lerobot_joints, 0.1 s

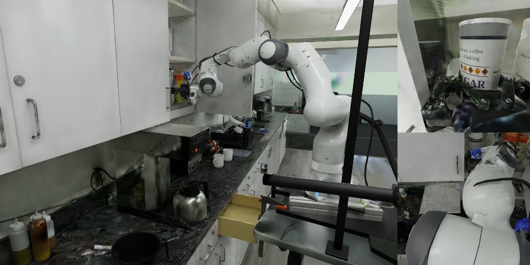R joints -25 36 19 -83 112 140 47, 881 -62 611, 88 47 -2, 47 -88 -1, 71. Camera -89 1089 699, 52 -83 -22, -85 -53 0
{"j1.pos": -25.4, "j2.pos": 36.2, "j3.pos": 19.0, "j4.pos": -82.6, "j5.pos": 111.6, "j6.pos": 140.1, "j7.pos": 47.4, "grip.pos": 80}

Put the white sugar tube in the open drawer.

{"j1.pos": -28.4, "j2.pos": 26.6, "j3.pos": 18.9, "j4.pos": -92.5, "j5.pos": 108.9, "j6.pos": 138.6, "j7.pos": 50.6, "grip.pos": 35}
